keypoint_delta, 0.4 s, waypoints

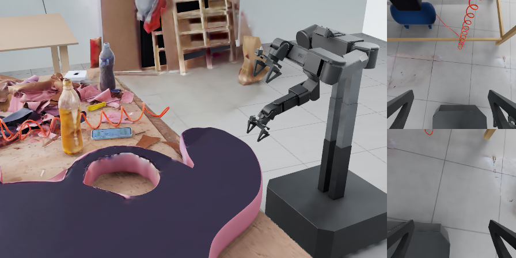R 352 1253 2533, -52 83 -20, -51 -12 85, 99. L 315 746 2121, -51 82 -26, -46 0 89, 99. Base. Camera 892, 0 43 90, 100 0 0

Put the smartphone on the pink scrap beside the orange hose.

R501500501500501499500501499 B509500500
